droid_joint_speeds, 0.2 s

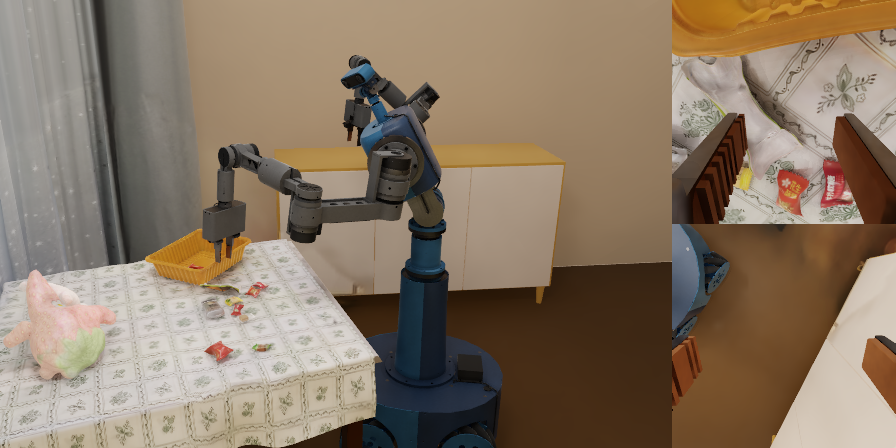R joints 74 -2 -113 107 126 -11, 305 -487 246, 11 1 -99, 60 -80 6, 68. L joints -37 52 -76 -91 93 -13, 578 382 94, 8 3 -100, -43 -90 -6, 36. Base. Head 35 42. Camera 10 2032 818, 14 -93 -34, -99 -14 0

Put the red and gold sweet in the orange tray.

[0.00, 0.00, 0.00, 0.00, 0.00, 0.00, 0.00, 0.23, -0.65, -0.70, -0.20, 0.65, 0.31, 0.49, 0.000, 0.000, 0.00, 0.00, 0.00]
